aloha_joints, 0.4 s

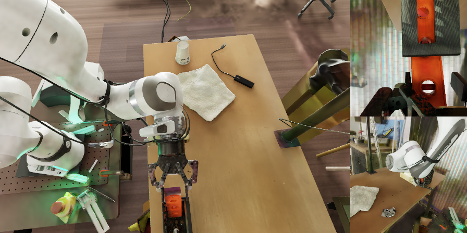R joints 7 4 -3 -141 -78 103 146, 445 -212 269, 2 -95 -30, 100 1 2, 59. Camera 448 -244 825, 2 45 -89, 100 -6 -1
[0.117, 0.062, -0.061, -2.469, -1.369, 1.800, 2.555, 0.68]

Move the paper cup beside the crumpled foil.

[0.131, 0.060, -0.050, -2.469, -1.348, 1.784, 2.553, 0.68]
